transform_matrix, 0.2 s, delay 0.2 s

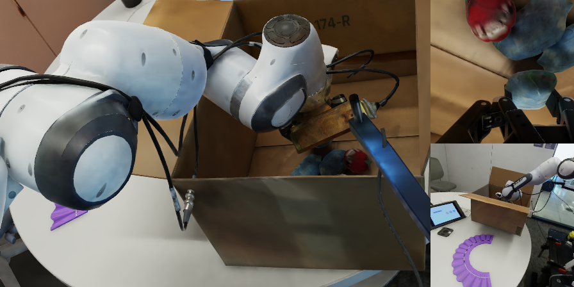R 708 -204 45, 23 14 -96, -55 84 0, 42. Camera -4 -561 871, 56 48 -67, 31 -88 -36
matrix: -0.805 -0.548 0.226 0.708 -0.529 0.836 0.143 -0.204 -0.267 -0.005 -0.964 0.045; gripper: 0.042

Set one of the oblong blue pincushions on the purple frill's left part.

matrix: -0.803 -0.560 0.203 0.700 -0.539 0.828 0.152 -0.201 -0.253 0.013 -0.967 0.111; gripper: 0.001
